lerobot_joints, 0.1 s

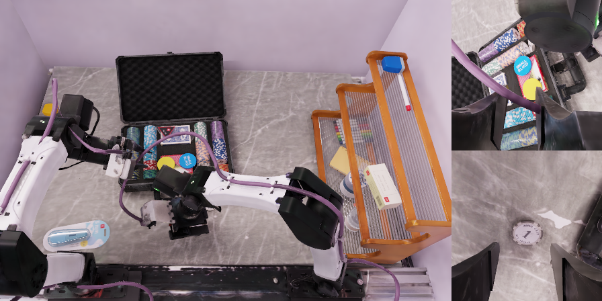R joints 65 112 79 -45 -10 -39, 151 43 42, -7 26 -96, 96 26 0, 54. L joints -5 75 67 -69 61 111, 245 154 227, 4 -88 -47, -82 23 -52, 29. Camera -166 1 953, 52 -5 -86, -1 -100 5
{"right_j1.pos": 65.5, "right_j2.pos": 111.6, "right_j3.pos": 78.6, "right_j4.pos": -44.9, "right_j5.pos": -10.3, "right_j6.pos": -39.3, "right_grip.pos": 63, "left_j1.pos": -4.7, "left_j2.pos": 75.2, "left_j3.pos": 66.6, "left_j4.pos": -69.0, "left_j5.pos": 60.6, "left_j6.pos": 110.9, "left_grip.pos": 33}

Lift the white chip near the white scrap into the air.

{"right_j1.pos": 65.4, "right_j2.pos": 111.7, "right_j3.pos": 78.7, "right_j4.pos": -44.7, "right_j5.pos": -10.3, "right_j6.pos": -39.8, "right_grip.pos": 63, "left_j1.pos": -4.7, "left_j2.pos": 75.2, "left_j3.pos": 66.6, "left_j4.pos": -69.0, "left_j5.pos": 60.6, "left_j6.pos": 110.9, "left_grip.pos": 35}
